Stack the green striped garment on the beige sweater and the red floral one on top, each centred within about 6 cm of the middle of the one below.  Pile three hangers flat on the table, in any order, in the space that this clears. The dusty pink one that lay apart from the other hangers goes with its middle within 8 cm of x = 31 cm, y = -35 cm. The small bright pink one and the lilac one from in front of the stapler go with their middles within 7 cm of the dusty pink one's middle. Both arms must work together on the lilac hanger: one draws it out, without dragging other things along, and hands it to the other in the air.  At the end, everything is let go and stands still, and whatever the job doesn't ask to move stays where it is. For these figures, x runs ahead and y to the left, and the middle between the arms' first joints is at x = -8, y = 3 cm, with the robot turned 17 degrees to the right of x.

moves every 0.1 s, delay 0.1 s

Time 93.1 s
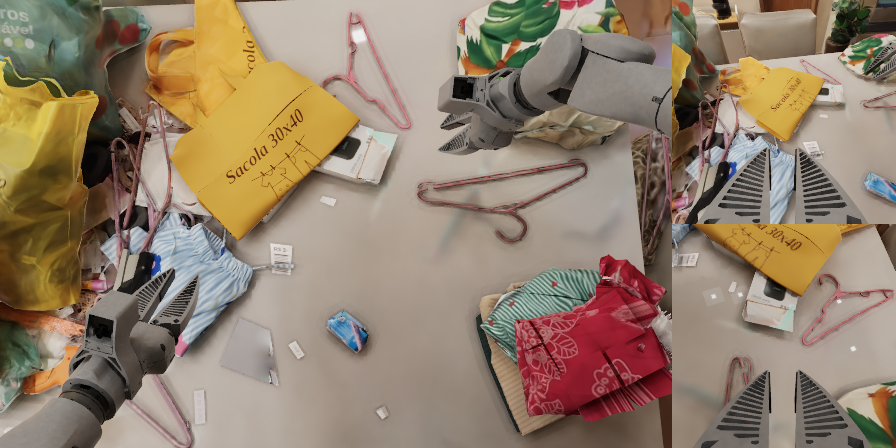C575 R520744354463591516522491597033e588625274 L420715287517571569597501474032e380634151

R481505525502524507500
R480503527502524507500
R479503526502523508500
R479504526502523508500
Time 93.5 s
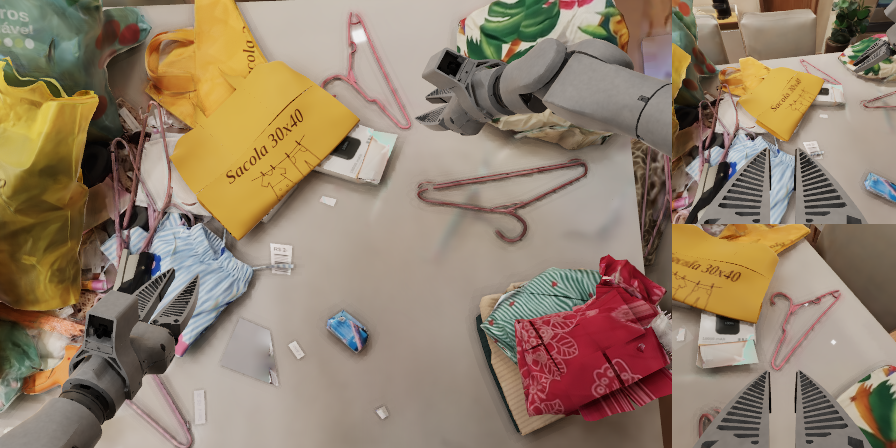C575 R513743366461586532550491586033e587631274 L420715287517571569597501474032e380634151

R479505526502523507500
R479505526502523507500e484530502
R478506526502523507500e480533502
R479511522501523507500
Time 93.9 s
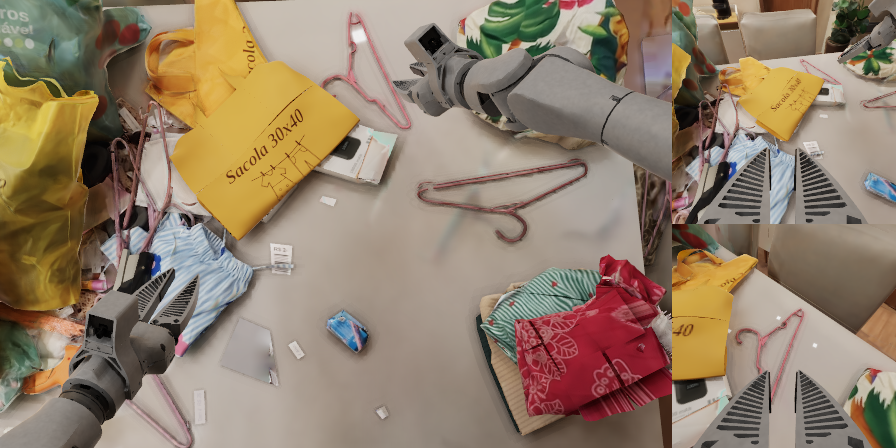C575 R505741383467579552580493560033e580642275 L420715287517571569597501474032e380634151

R478521519501520507500
R478527519502518507500
R485536508500511504500
R489537500499504502500
